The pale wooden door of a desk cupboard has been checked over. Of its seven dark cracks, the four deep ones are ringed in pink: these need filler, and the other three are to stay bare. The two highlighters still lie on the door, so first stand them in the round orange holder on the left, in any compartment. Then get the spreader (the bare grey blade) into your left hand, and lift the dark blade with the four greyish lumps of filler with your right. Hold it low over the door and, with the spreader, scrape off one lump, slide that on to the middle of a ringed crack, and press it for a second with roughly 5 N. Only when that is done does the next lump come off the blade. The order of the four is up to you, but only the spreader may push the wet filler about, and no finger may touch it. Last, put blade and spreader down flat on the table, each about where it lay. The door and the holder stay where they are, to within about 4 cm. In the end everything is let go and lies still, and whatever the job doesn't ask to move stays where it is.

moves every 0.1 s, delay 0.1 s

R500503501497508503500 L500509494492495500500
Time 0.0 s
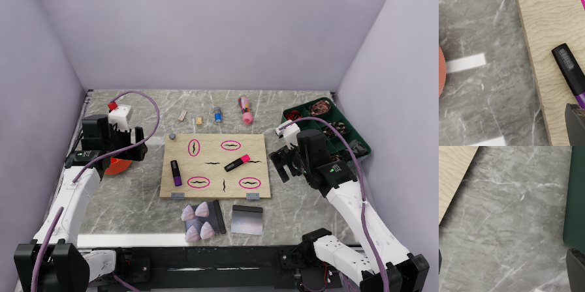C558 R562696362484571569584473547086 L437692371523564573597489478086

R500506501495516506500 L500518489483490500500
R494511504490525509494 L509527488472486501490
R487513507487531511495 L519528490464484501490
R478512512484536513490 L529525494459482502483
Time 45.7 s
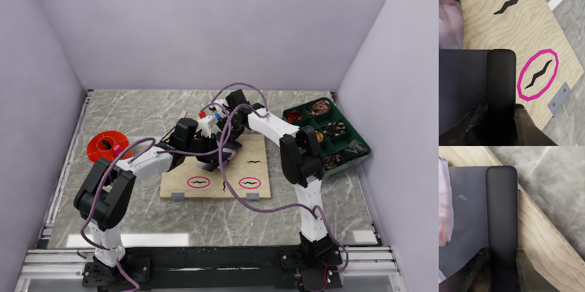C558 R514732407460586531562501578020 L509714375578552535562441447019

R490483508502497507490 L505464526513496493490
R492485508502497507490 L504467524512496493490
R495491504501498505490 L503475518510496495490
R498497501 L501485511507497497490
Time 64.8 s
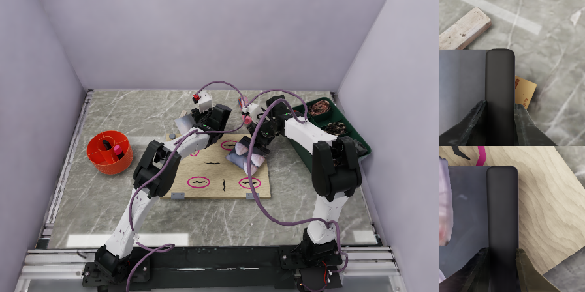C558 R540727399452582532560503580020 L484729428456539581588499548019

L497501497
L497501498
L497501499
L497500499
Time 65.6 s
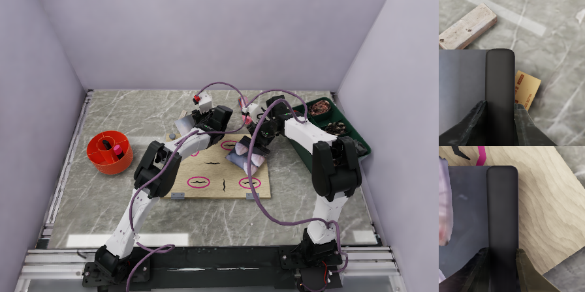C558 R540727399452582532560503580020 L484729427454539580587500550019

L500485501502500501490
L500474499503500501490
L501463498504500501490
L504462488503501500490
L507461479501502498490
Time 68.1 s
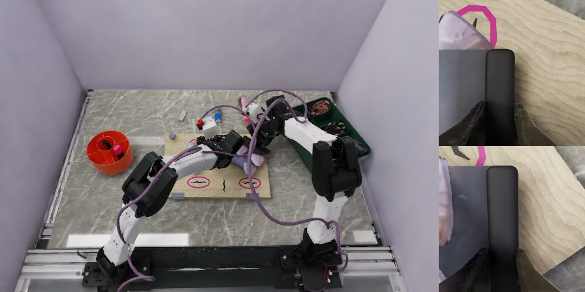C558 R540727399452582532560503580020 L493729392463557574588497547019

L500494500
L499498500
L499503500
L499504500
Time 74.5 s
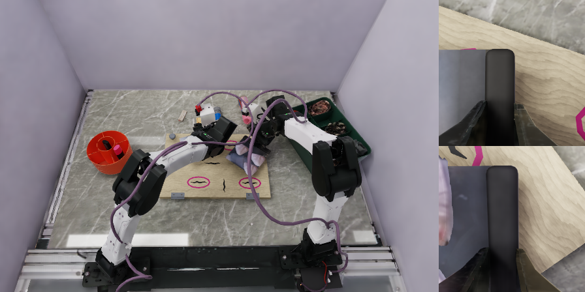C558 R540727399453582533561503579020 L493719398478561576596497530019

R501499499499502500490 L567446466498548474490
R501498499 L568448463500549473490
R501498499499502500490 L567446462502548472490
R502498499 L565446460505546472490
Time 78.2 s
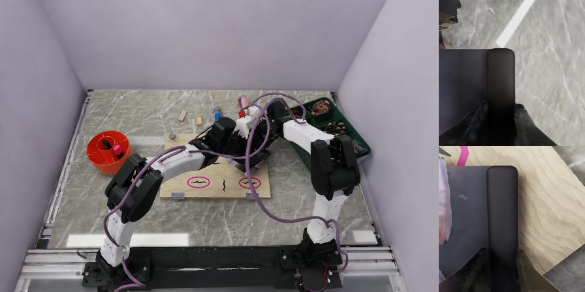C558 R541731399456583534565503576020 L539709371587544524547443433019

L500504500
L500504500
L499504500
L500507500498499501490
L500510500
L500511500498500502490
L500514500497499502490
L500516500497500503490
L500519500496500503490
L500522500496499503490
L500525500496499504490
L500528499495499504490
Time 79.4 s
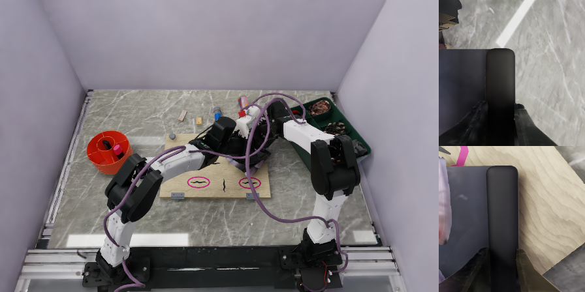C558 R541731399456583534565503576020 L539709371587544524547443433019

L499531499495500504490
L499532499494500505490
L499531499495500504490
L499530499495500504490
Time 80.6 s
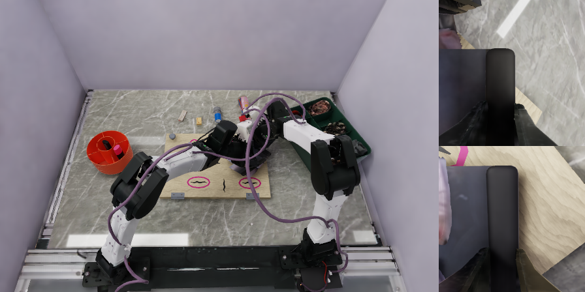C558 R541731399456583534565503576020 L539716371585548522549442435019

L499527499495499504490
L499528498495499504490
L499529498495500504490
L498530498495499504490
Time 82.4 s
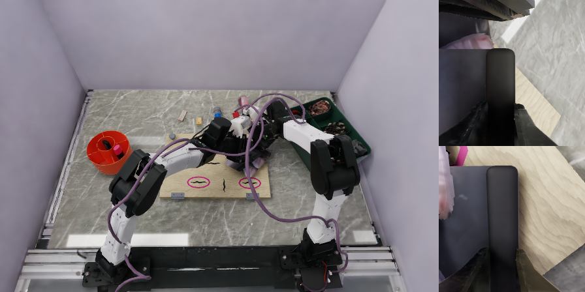C558 R541731399456583534565503576020 L535717377584549526553442438019

L481507517499495501490
L482507516499495501490
L483507515499495500490
L486506512500496500490
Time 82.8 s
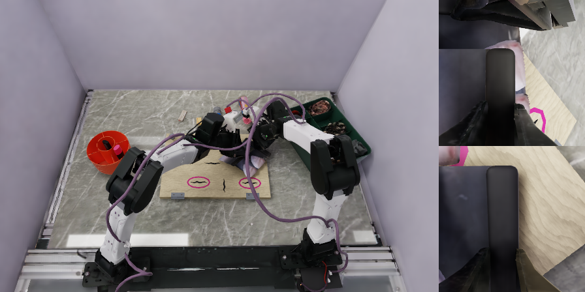C558 R541731399456583534565503576020 L530717382582549530556442441019

L490505509
L493505506
L495504505500498500490
L495497504
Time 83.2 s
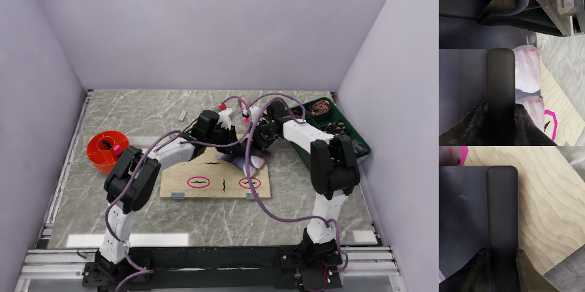C558 R541731399456583534565503576020 L526717386581549533558442443019

L496491503501499498490
R501496499 L495481502
R502493499 L495472500503499498490
R506489497 L491478500509500504490
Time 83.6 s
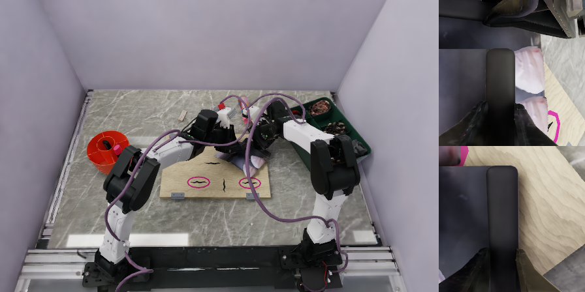C558 R541731399456583534565503576020 L525717387580549534559442443019

R509485495 L488488501516501511490
R516484493 L483512503522501521490
R523486493 L479535503525500529490
R532492492500499500490 L478549501522499530490
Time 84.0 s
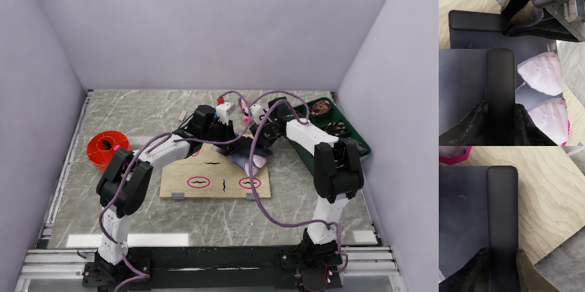C558 R543726398456583535565503576020 L522711389577548542563457435019

R537500490 L481554497518500528490
R536508488499497500490 L485541499514500520490
R532513486498497500490 L488530503511499514490
R519514487498496500490 L492522502507499509490
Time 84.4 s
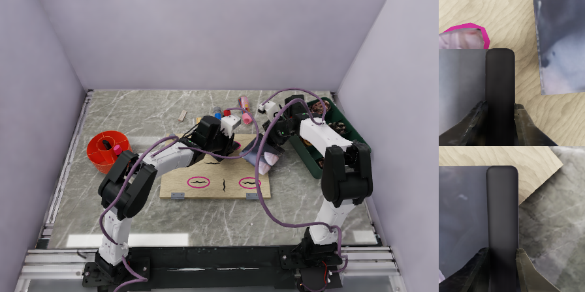C558 R555723398456581538566501575020 L518721388565558549568484429019

R509513489498496500490 L495519500504499505490
R502510491498496500490 L497518498501499504490
R500509492498497500490 L497519496499499503490
R500508492 L498518496
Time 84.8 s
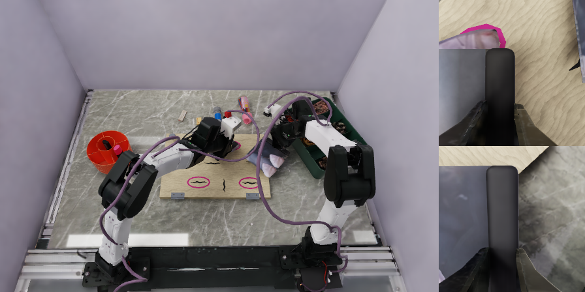C558 R558724397455581537565501576020 L516722390563557553569491428019

R500508492 L498518496
R500508492 L498517496
R500508492 L499516497
R500507493 L500512497
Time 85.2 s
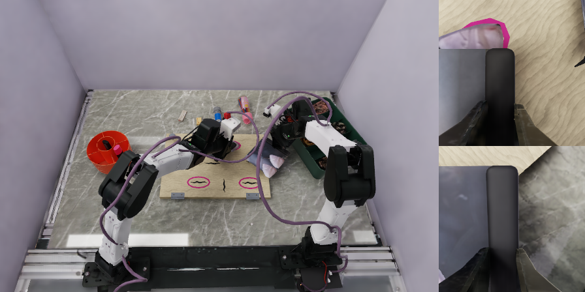C558 R558725396455582536564501577020 L515724389561558553570492429019

R500505496 L501507498
R500502498 L501502499
L501498500
L501498501
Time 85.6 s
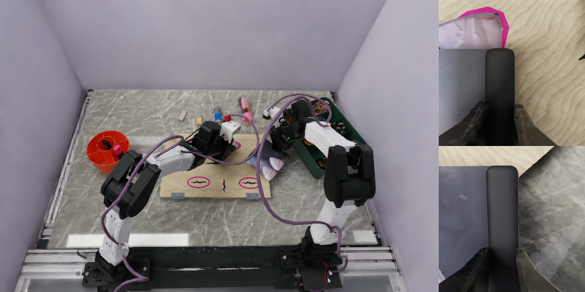C558 R558726395455582535563502577020 L515727389561560553570492429019

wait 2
L503499503
L505500506501501501490
L512501513502501502490
L519499520503501503490
L523497525504500503490
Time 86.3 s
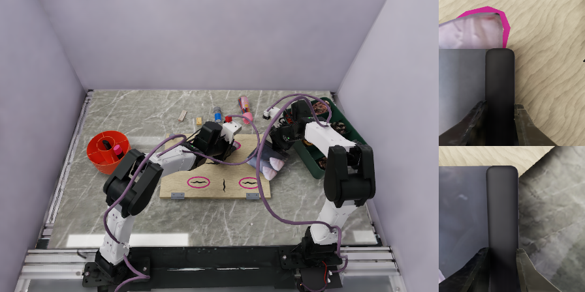C558 R558727394455582535563503577020 L517729390560560553570493429019

L523497524503500504490
L516501518502500504490
L510504514501499504490
L502508506499499504490
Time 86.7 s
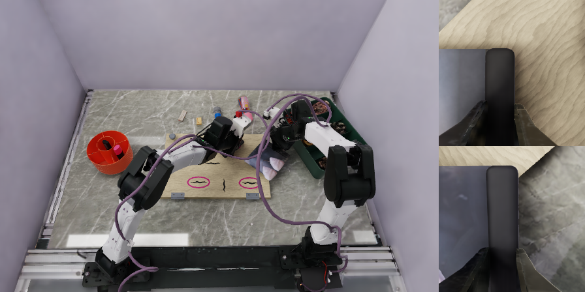C558 R558727394455582535563503577020 L524729397560559555569497428019

L499509503499499504490
L495518496495500505490
L491529490492500507490
L488536487490500509490
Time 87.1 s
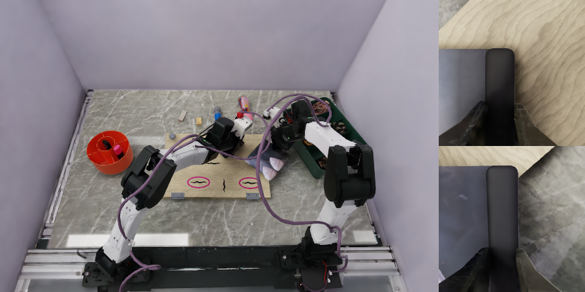C558 R558727394455582535563502577020 L525732398558560555570498428019

L486544483488500510490
L486543483488500510490
L486542484488500510490
L487539485489500509490
L488537486489500509490
L489534487490500508490
L490532488491500508490
L491529490492500507490
L491527491492500507490
L492524492493500506490
L493521493494500506490
L493522493494500506490
L493522493494500506490
L493522493494500506490
L493522493493500505490
L493522493493499505490
L493521493493499505490
L493521492493500505490
L493521493494500505490
L493521492494500505490
L493520491494500505490
L492523490493500506490
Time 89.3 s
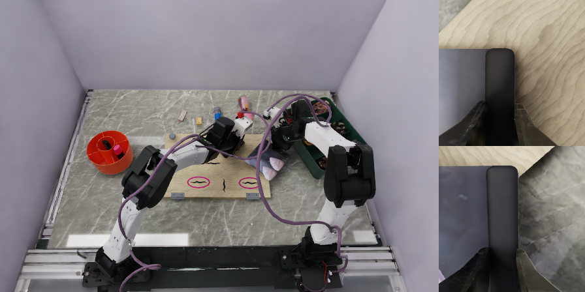C558 R558727394455582535563502577020 L525732398558560555569498428019

L491525489492500506490
L491525489492500506490
L491524489493500506490
L491524489493500506490
L491524489493500506490
L491524490493499506490
L491523490493499506490
L491523490493499506490
L491523490493500506490
L491523490493500506490
L491523489493500506490
L491523490493500506490
L491523490493500506490
L491523490493499506490
L491523490493499506490
L491523490493499506490
L491523490493500506490
L495510494496500503490
L498496498499500500490
R500500501 L501476502504500497490
L504456506508500493490
R500499502500502501490 L504443505509501493490
R499499503 L504430504510503492490
R495498503501504501490 L501424494509511496490
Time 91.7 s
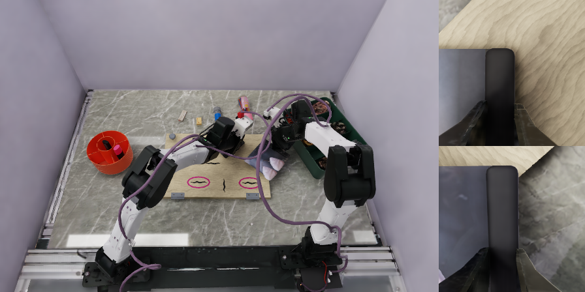C558 R558727395455582535564502577020 L525732398558561554569498428019

R492497504501505502490 L499417485508519499490
R486496504501507503490 L494419470506531504490
R482495503501507503490 L488424460504540508490
R477496503501507502490 L481434451503547511490
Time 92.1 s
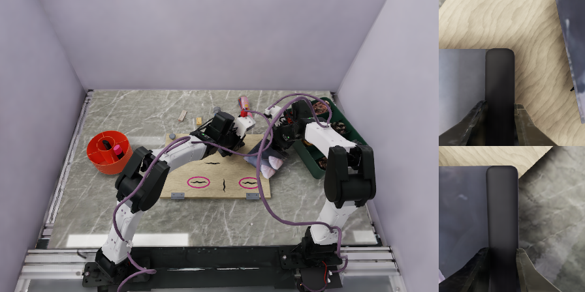C558 R558726395454581537566503575020 L524725393561565546560500420019

R474496502502507502490 L476444445502550513490
R475497503502508502490 L473453443502551512490
R477498503502509502490 L471459442502550510490
R477499505502509503490 L470463446503547506490
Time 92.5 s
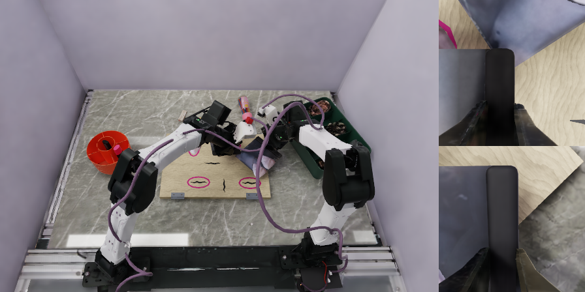C558 R550725395454579540570504571020 L517715379562577512515504401019

R477500505503508503490 L470465451504543503490
R479501505503507502490 L476468461505536500490
R481503504503506502490 L483468471506530497490
R484505505503505501490 L493474484505522495490
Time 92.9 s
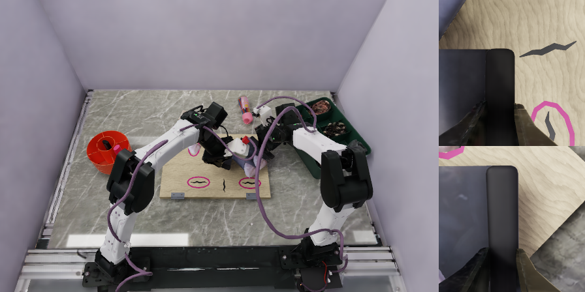C558 R544726395454578543574506567020 L508716367553584487476500403019

R487508504502505501490 L499481493505517494490
R490510503501504500490 L503487499503511493490
R491512502500503500490 L505497501501508494490
R493512502 L505500501499505495490
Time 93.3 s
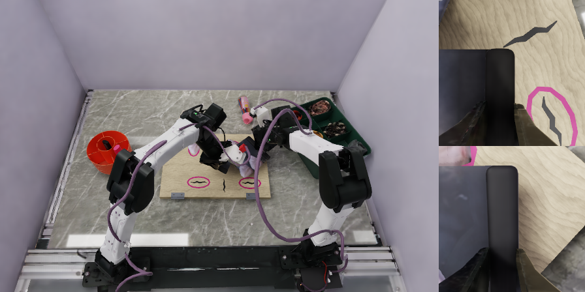C558 R542726395454576546575506566020 L507715364550585482462502408019

R494513501 L505498501498503495490
R495512501 L505490501499502494490
R495512500 L505483501500501493490
R495511501 L504480501501501493490
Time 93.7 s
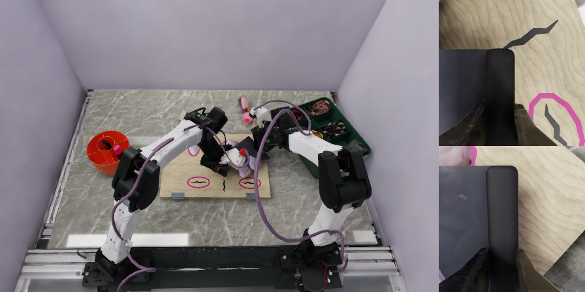C558 R541727396454576547576506565020 L507721364547585478458500409019

R495511501 L504480500500501493490
R495511501 L504480500500500493490
R495511500 L504480500500500493490
R496511500 L504482500500500494490
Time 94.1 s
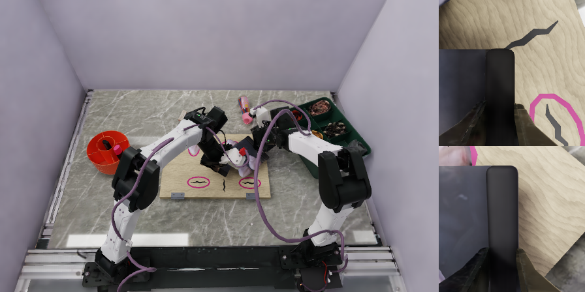C558 R541727396454575547576505565020 L507721365548584477458500409019

R498510500 L503484500501500495490
R501506500 L503487500502500497490
R501502500 L501489499
L500491500
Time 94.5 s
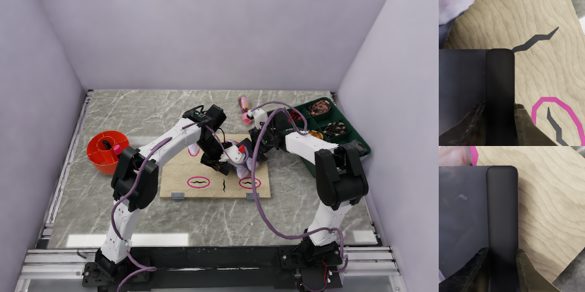C558 R540730396456577546576506564020 L508719365551582476458500409019

L500492500
L500497500
hold
L500504499
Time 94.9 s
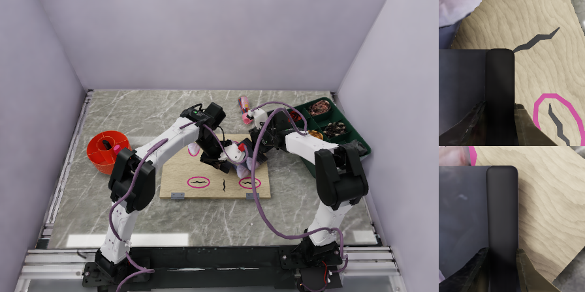C558 R540730396456577547577505564020 L508716365553582478458503409019

L500504499
L500504499
L500504500
L500504499
L500504499
L500504500
L499504500
L499504500
L499504500
L499503500
L499503501
L500502501
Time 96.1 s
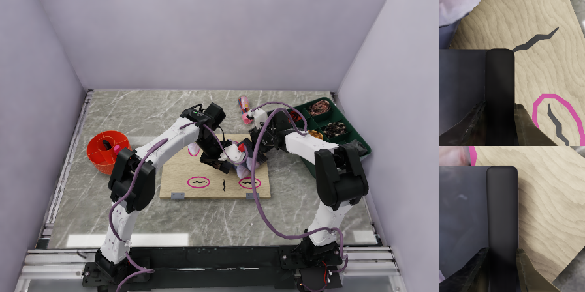C558 R540730396456577547577505564020 L508716365553582478458503409019

hold
L500505500499500501490
L499508500
L499509500498500502490
L499511500497500502490
L499513500497500502490
L499512500497500502490
L500514499497500502490
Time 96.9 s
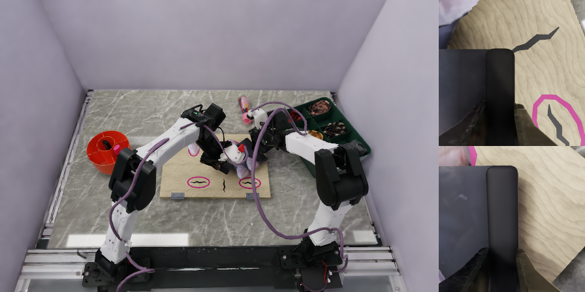C558 R540730396456577547577505564020 L508717365552582478458502409019

L500515499496500503490
L500514499497500502490
L499516499496500503490
L499515499496500503490
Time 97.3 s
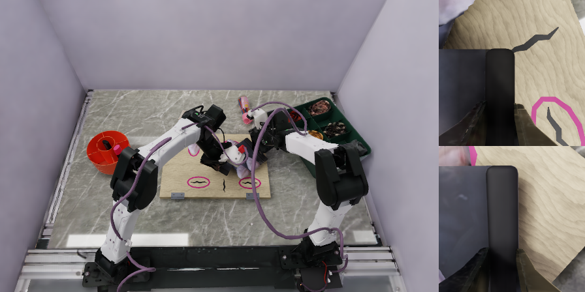C558 R540730396456577547577505564020 L508719365552582477458501409019

L499513499497500502490
L499515499496500503490
L499514499497500503490
L499513499497500502490
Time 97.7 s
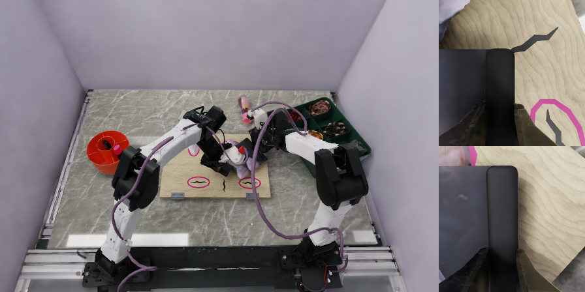C558 R540730396456577547577505564020 L508721365551583475458499409019

L499513499497500502490
L499513499497500502490
L499515499496500503490
L499516498496500503490
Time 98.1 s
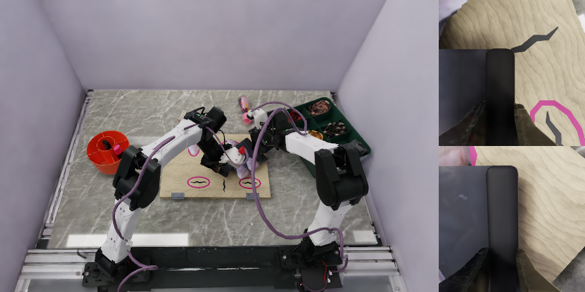C558 R540730396456577547577505564020 L507722364550583475458498409019

L499516498496500503490
L499513499497500502490
L499514499497500502490
L498515499496500503490
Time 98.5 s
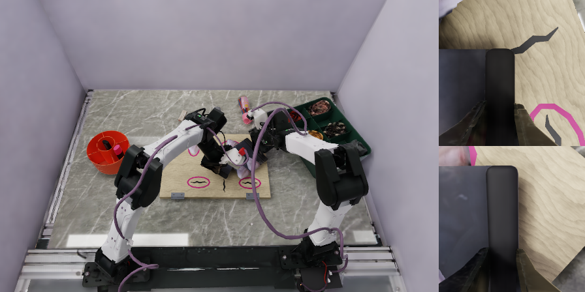C558 R540730396456577546577505564020 L507724364549583474458496409019

L498517498496500503490
L500500500500500500490
R499498501 L500500500
R499498501
R499498501
R499498501
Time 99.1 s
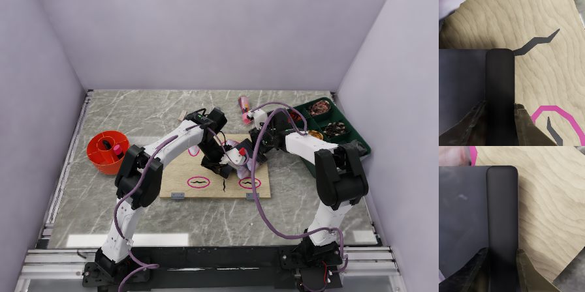C558 R540730395456577546577505564020 L508724364550583474458496409019

R500498501
R500498501 L499502497
R500498501 L500503496499501502490
R500498501 L503504492499502503490
R499498502 L505505488499503504490
R499498502 L508505484499504505490
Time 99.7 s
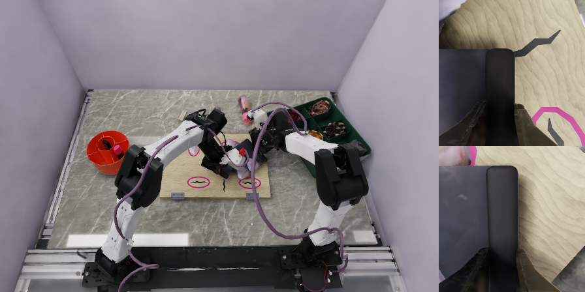C558 R540730395456577546577505564020 L508725364550583474458497409019

R499497503 L511505481499505505490
R499497503 L513505479499505504490
R499497504 L512505479499505504490
R499497504 L511504480499504504490
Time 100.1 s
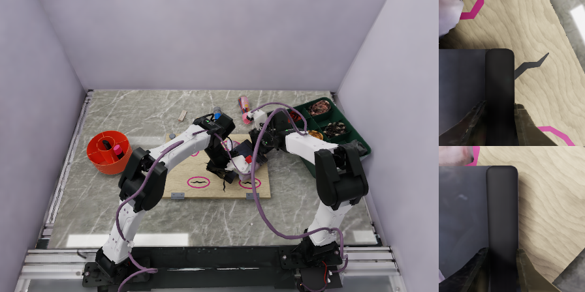C558 R540731395456578545576506565020 L512725360546584473453497412019

R499497504 L511504480499505504490
R499497504 L511503480498505503490
R500497504 L510502481498504502490
R500498503 L507501485498503502490
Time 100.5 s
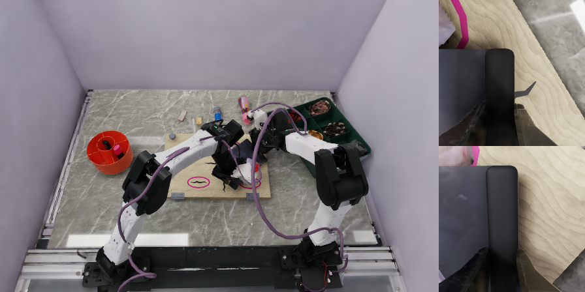C558 R540731395456577545576506564020 L516726355543585471447498415019

R500499502 L505501489498502502490
L503500492
L502499494498500501490
L501493495498500500490
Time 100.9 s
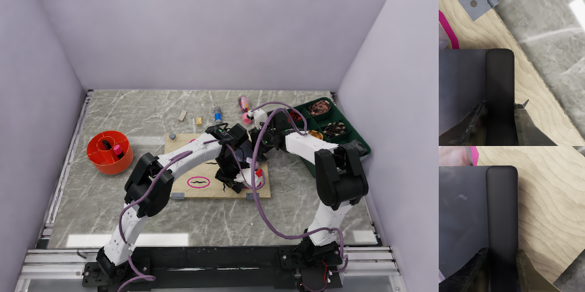C558 R540730396455577546577506564020 L519726351542585469444497417019

R501500500 L500486495497500499490
R500498501 L499475495496500498490
R499495502 L500463495496500496490
R500491504 L502457496497500495490
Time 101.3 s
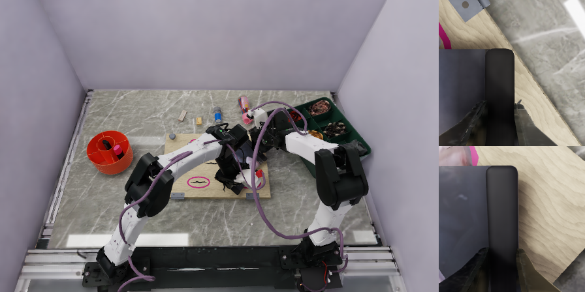C558 R540729396455576547577506564020 L519724350540586468444495417019

R502490505 L502458494496500495490
R512492507497500498490 L501464494496500495490
R523495509496500497490 L500469495496500495490
R541502513495500496490 L502481501495500493490
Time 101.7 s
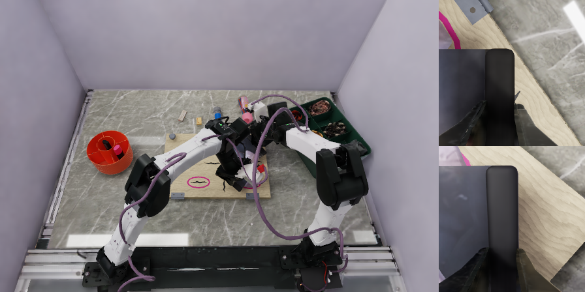C558 R539723400454574550576504564020 L519717350542584467444495418019

R556510516495500494490 L503489507494500490490
R559519515493499494490 L506502514492500487490
R552527511492498494490 L507514518491500484490
R533531501491496495490 L510525517491501485490
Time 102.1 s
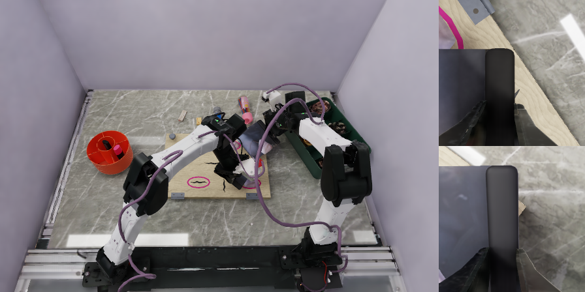C558 R554718409458573554579500561020 L519716352547580464445495417019

R518530494491495496490 L512530514492501486490
R507526491492495498490 L510526507494502489490
R504523492493496499490 L510520503495502491490
R503522492493497499490 L508510502497502492490
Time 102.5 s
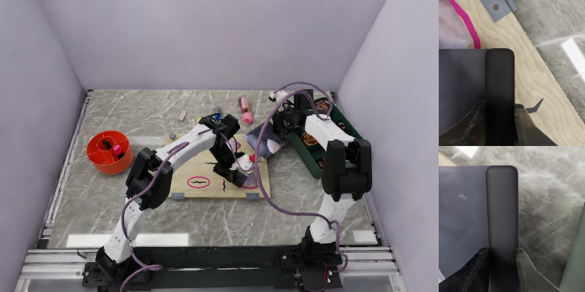C558 R560720411460575552578499562020 L520724356554574460445494417019

R503522492493498499490 L507505502497502493490
R503522492493498499490 L504504501497501495490
R503522493493498499490 L503504500496501496490
R502520493493498499490 L502504500496501496490
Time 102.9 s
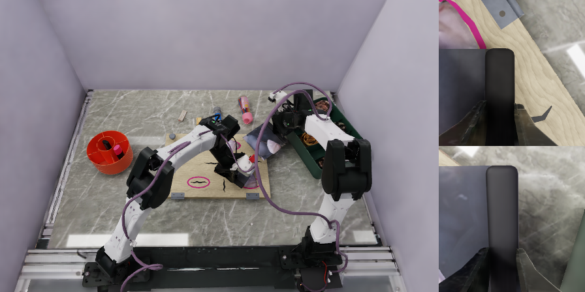C558 R560722410459576551577499563020 L521724356556573460444497417019

R502513494495499500490 L502504500496501496490
R502504497 L501503500497500497490
R502498500
R501497501 L502498499
